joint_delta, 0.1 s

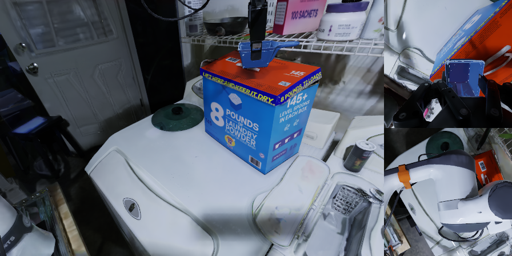R joints -20 12 -1 -85 1 102 36, 606 -236 329, 8 -2 -100, 83 56 6, 59. Camera 200 -471 436, 53 63 -56, 73 -68 -8

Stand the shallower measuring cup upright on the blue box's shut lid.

R483560498572532512476460
